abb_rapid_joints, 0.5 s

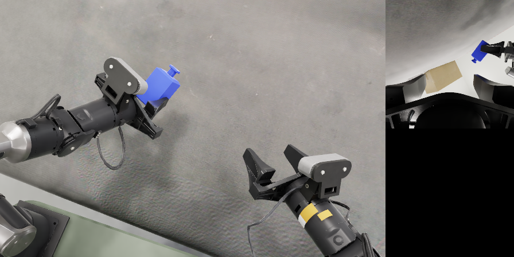R joints 30 78 -18 -27 -35 45, 265 -84 145, 66 67 -35, -52 74 43, 86. L joints -21 83 -24 12 -18 -9, 321 165 107, 76 -34 -56, 43 90 2, 45. Camera 8 -33 793, 37 13 -92, 34 -94 0
T_ROB_R: MoveAbsJ [29.8,77.7,-18.5,-27.1,-34.6,45.4], vmax, fine, tool0;
T_ROB_R: g_MoveTo 85.8;
T_ROB_L: MoveAbsJ [-20.8,82.8,-24.4,12.3,-17.5,-9.2], vmax, fine, tool0;
T_ROB_L: g_MoveTo 45.1;

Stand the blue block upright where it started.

T_ROB_R: MoveAbsJ [25.7,97.2,-34.2,-47.8,-55.7,72.7], vmax, fine, tool0;
T_ROB_L: MoveAbsJ [-17.6,94.2,-28.6,45.9,-47.5,-5.4], vmax, fine, tool0;
T_ROB_L: g_MoveTo 0.0;
